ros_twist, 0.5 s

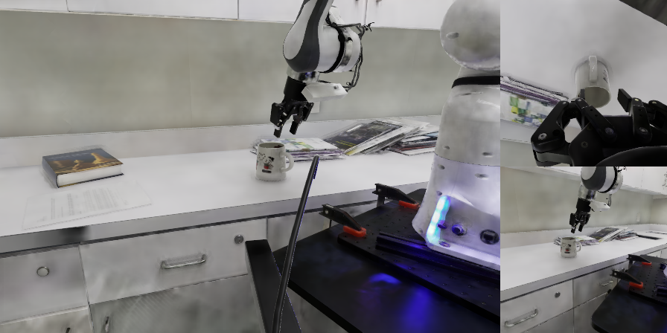R 492 -53 156, 35 -3 -94, 2 100 -3, 60. Camera -166 613 334, 74 -60 -29, -63 -78 0

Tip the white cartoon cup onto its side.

twist: {linear: {x: 0.003, y: -0.025, z: 0.009}, angular: {x: 0.02, y: 0.00, z: 0.02}}
gripper: {position: 0.060}
